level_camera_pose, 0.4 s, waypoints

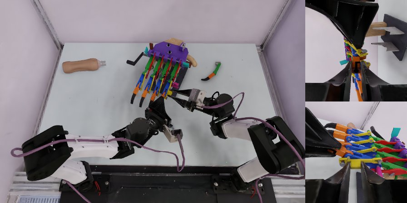R 68 747 474, -93 -15 33, 36 -45 82, 17. L 26 749 440, 64 9 76, -4 100 -9, 13. Camera 958, -1 86 51, 100 1 0
R517687369407485533536455582017 L506687360564509576496600491013

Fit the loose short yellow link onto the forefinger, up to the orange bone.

R517688369406485532535451580000 L506687360564509576496600491000
